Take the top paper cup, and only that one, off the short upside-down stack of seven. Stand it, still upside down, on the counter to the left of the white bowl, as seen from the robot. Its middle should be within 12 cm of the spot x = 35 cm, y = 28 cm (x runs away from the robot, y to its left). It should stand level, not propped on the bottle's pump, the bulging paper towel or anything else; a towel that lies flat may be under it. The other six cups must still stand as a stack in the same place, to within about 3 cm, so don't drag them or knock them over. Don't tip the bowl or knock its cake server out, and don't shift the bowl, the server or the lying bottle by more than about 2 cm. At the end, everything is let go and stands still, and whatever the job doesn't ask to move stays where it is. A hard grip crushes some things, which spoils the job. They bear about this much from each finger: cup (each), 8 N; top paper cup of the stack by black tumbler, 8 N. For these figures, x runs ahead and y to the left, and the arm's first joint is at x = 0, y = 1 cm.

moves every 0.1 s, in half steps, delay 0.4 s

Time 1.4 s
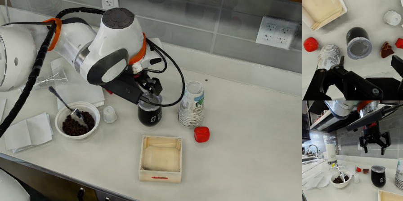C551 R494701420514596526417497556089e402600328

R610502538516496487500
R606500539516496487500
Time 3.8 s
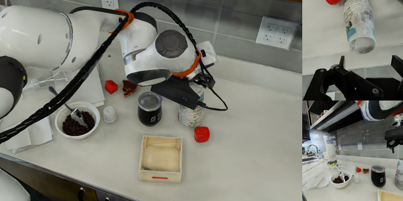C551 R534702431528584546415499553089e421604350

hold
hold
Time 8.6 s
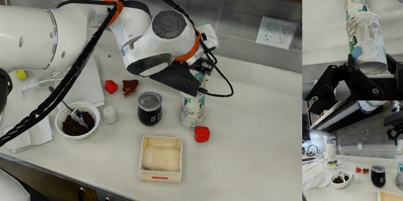C551 R529686431530584545416501554064e414601341

R428494509503506497500
R426494508503506497500
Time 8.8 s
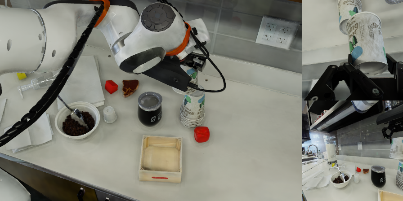C551 R523685432529585545416500555064e412601338

R417494512503506495500
R434492508503506495500
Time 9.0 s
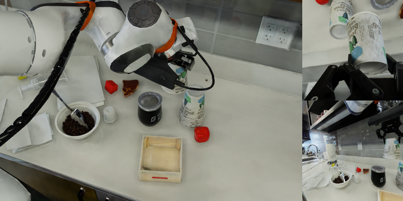C551 R515685433529585544417499556064e409600335

R433492506503506495500
R431490505503506495500
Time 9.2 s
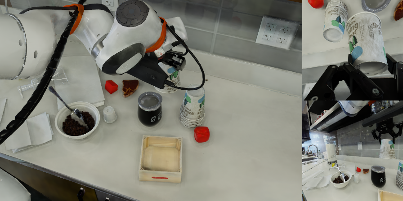C551 R508686434529585543418499557064e405600331

R424492508503508495500
R439492505503506495500
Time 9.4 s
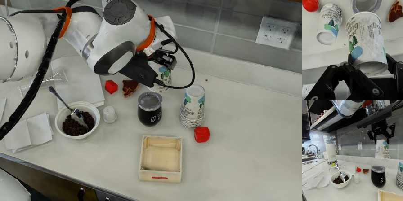C551 R503686436530585543418499557064e403600330

R436492507503506495500
R435490506503506497500
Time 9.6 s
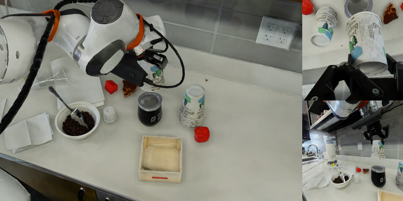C551 R496686436530585543419499558064e399600327

R426490508503508497500
R440492508503506497500
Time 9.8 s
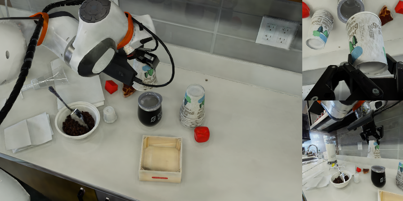C551 R489686437531585543419499559064e396600325

R436492507503506497500
R435492506501506496500
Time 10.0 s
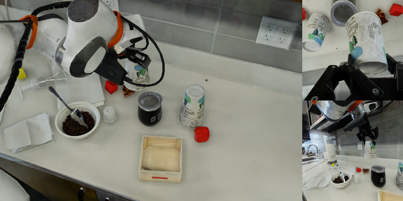C551 R484686438531585542420499560064e394600323

R424492508501508496500
R441492506501506496500
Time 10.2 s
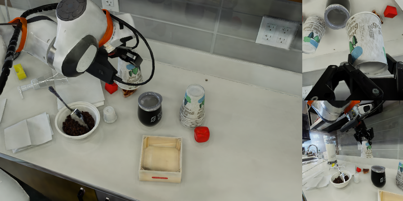C551 R478686439532585543421499561064e391601321

R437492503501506496500
R434494502499508498500
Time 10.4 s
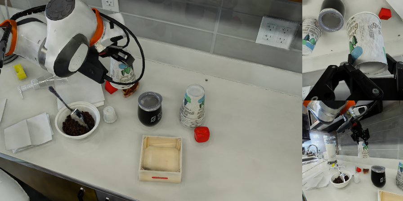C551 R474686439532585543421499561064e389601320

R422494505499508498500
R439492505499506498500
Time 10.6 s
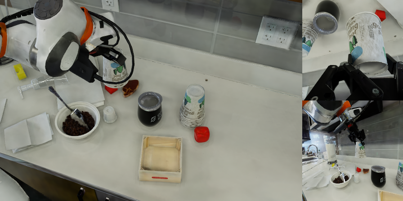C551 R467685441533584543422499562064e386602318

R437492505499506498500
R433492506500508498500
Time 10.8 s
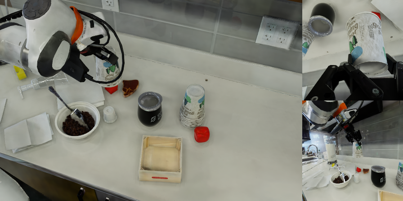C551 R460686441534584542423499563064e382603316

R421494511500508498500
R434494510
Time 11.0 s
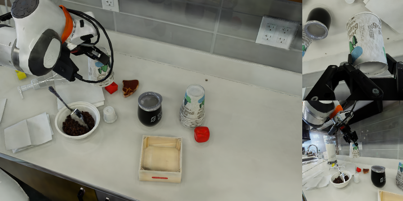C551 R454686442534584542423499564064e380604314

R429494511
R425492512500506500500
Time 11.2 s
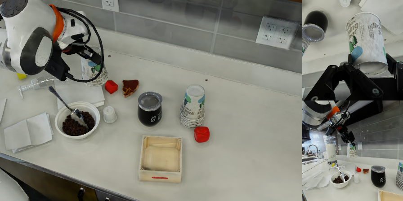C551 R451685442535584541424499565064e378605313

R412494515500506500500
R427494513
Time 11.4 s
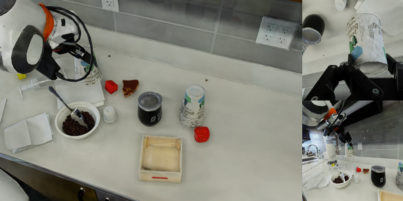C551 R445685443536584541425500566064e376606312

R424494514500504502500
R420494515500506502500
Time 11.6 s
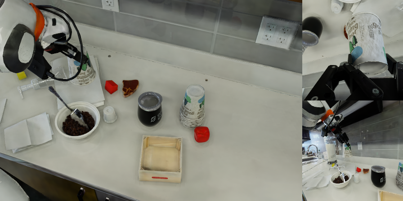C551 R439685444537584540426500567064e373607310

R406496520499506504500
R420496521
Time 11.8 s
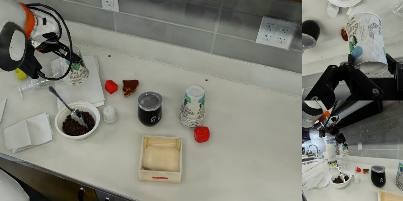C551 R433685444538583540427501568064e371608309

R416496522501504504500
R414500524501504504500
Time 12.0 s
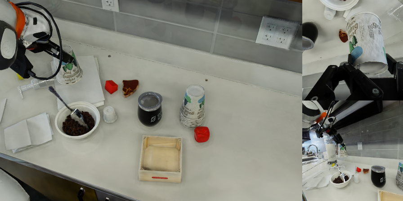C551 R429686444539583539427501569064e370609308

R401504527500506506500
R416502524500504506500
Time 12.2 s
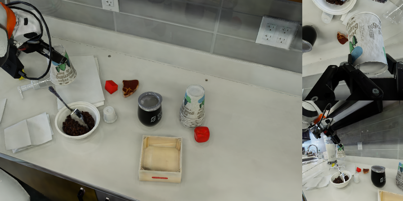C551 R422686445540583539428502570064e369610307

R414510524500504506500
R412520523499504506500
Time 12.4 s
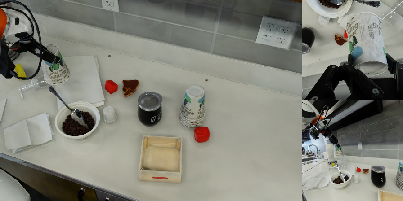C551 R418686445540583539429502570064e368610307

R403528525499504506500
R418524525498504508500
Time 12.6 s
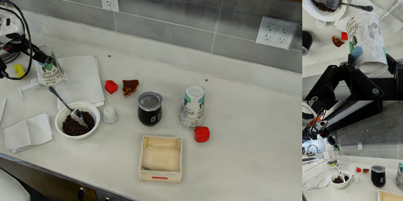C551 R411688447541583539430502571064e366611307

R432542526498504508500
R444562525498502510500
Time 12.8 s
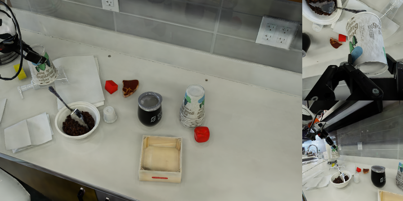C551 R407689447542582539430502572064e366612307

R446582528498502510500
R458566529498500510500
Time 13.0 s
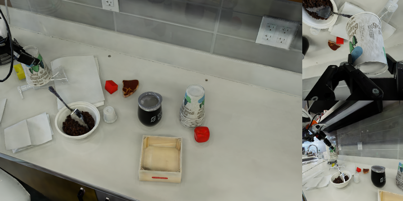C551 R400691447543582539431502573064e364612307

R468574527500500510500
R479580526502500509500
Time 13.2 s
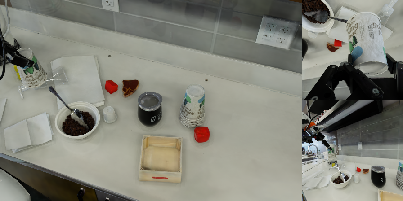C551 R398694447543582538432502573064e364612308

R483594525502498509500
R484580523500498506500
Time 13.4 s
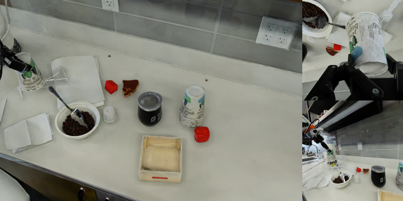C551 R395700447543582536433503574064e363611311

R484578521500498506500
R484572523502498507500
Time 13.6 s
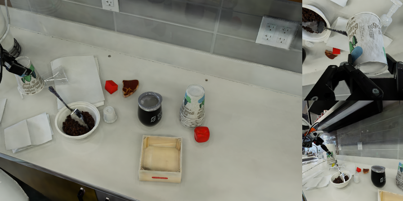C551 R394706448543583536433502574064e362611314

R482568524502496507500
R482564522502496509500
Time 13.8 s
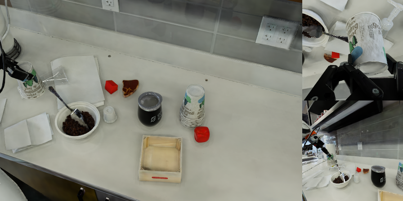C551 R395711448543583536433503574064e361611317

R480550522502496509500
R480542522502496509500
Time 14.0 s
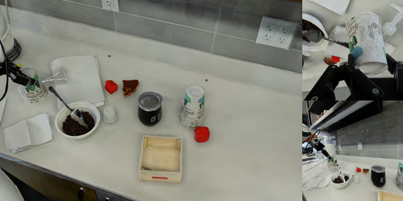C551 R395717448544583536433503574064e360610321

R478534523502498509500
R478530523502498509500
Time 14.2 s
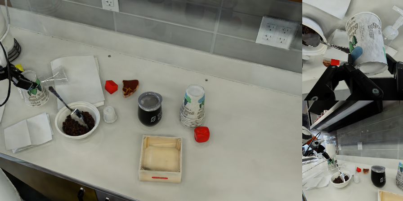C551 R395721448544583536433503574064e360610323

R478526523502498509500
R478524523502496509500
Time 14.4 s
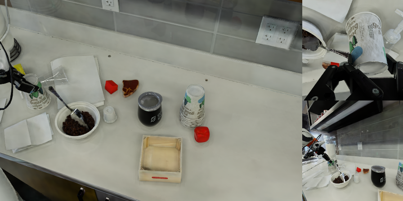C551 R395724448543583536433503574064e359610326

R476522523502496509500
R476522523504496509500
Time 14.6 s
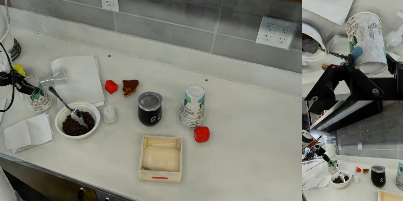C551 R395726448544583535433503574064e359610328

R476516523504496509500
R476510521504496509500
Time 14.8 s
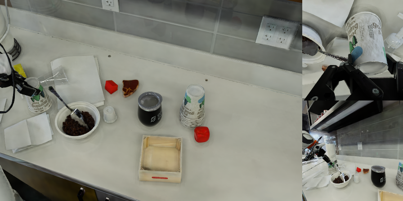C551 R395728448544583535433504574064e358611330

R476506521502498509500
R476504521502498509500
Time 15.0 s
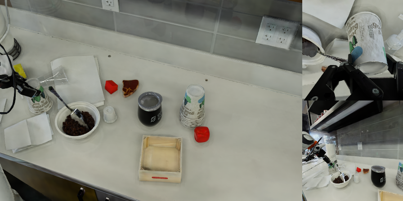C551 R395729448544583535433504574064e358611330

R476504521502498509500
R476504521502496509500
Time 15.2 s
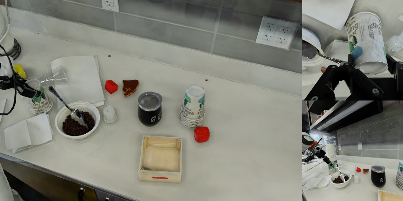C551 R395730448544583535433503574064e358611331

R478502521502498509500
R483500518502498507500
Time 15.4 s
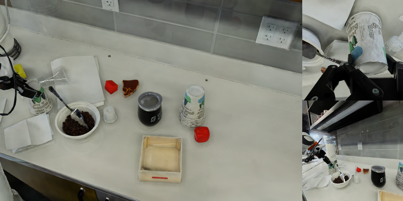C551 R395730448544583536433503574064e358611331

R489498512
R495498505
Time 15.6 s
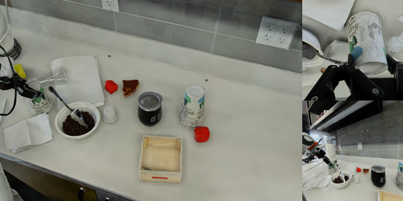C551 R394731448543583536433502574064e358611332

hold
hold
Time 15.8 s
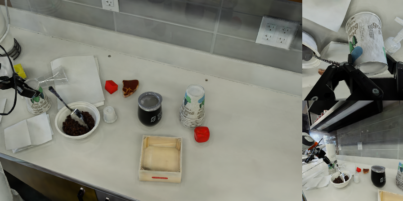C551 R393731450541584537432501574064e359610333

hold
hold
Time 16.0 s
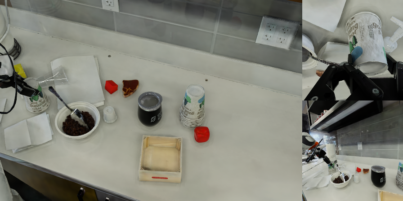C551 R392731451539584537432499574064e360610334

hold
hold
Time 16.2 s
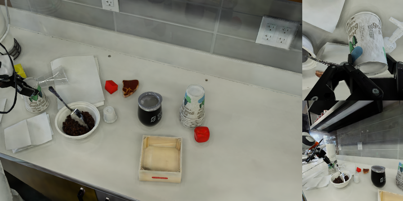C551 R392731451539584537432499574064e360610334

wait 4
R502498499500500498526
R502500499500500498526
R503500497500500498523
R502500499500500500513
hold
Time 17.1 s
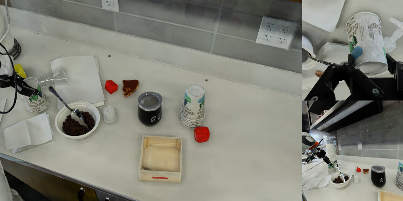C551 R392730451540584537432499573071e359610334

hold
hold
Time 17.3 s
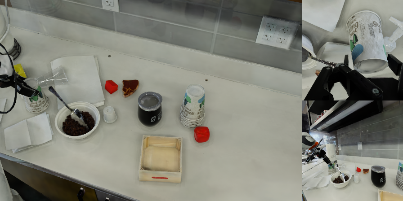C551 R392730451540584537432500573088e359610334

hold
hold
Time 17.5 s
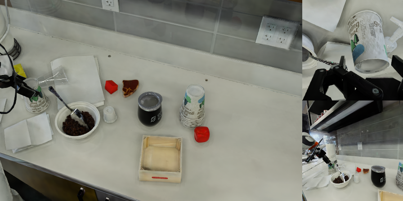C551 R393730451540584537432500573090e359610333

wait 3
R495474495
R492446492
R487408486
R482384481
R485408484
